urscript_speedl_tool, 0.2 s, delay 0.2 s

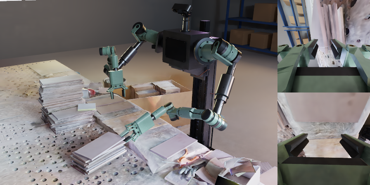R -143 750 1945, 8 98 -16, 87 0 49, 75. L -84 814 1487, -79 40 -47, 35 92 19, 33. Camera 908, 0 34 94, 100 0 0

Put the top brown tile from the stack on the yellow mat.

speedl(in_tool([0.012, -0.100, -0.012, 0.37, 0.11, -0.04]), a=5) # right
rq_move(41) # right
speedl(in_tool([0.001, -0.073, -0.026, 0.29, 0.05, -0.13]), a=5) # left
rq_move(199) # left
